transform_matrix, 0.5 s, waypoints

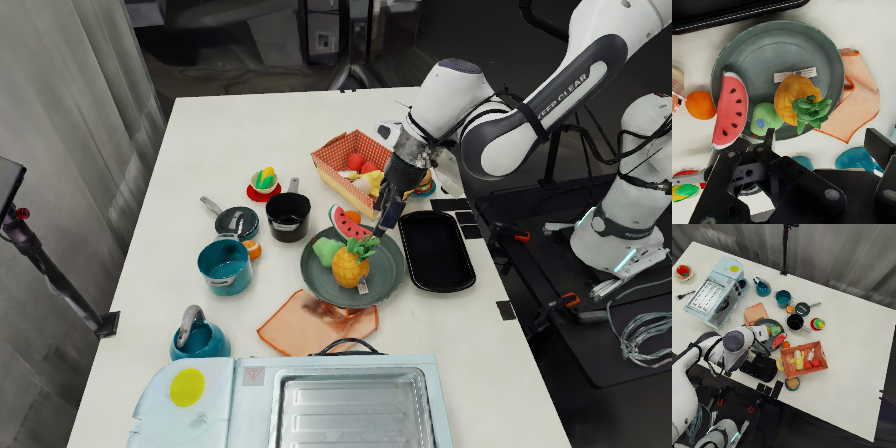R 588 -63 193, 37 6 -93, 32 93 19, 89. Camera 813 492 843, -16 -65 -74, -97 24 0
matrix: -0.875 0.317 0.367 0.588 0.363 0.930 0.061 -0.063 -0.322 0.187 -0.928 0.193; gripper: 0.089

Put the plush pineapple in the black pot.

matrix: -0.875 0.316 0.367 0.619 0.362 0.930 0.062 -0.053 -0.321 0.187 -0.928 0.112
